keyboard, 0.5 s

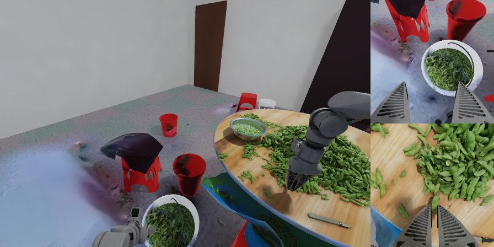R 466 579 433, 1 100 1, 98 0 -20, 14. L -226 847 390, -4 87 50, 100 4 0, 118. Base. Camera 624, 0 50 87, 100 1 0

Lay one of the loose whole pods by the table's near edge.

R> a8 f5 s14 k1 q19 x1
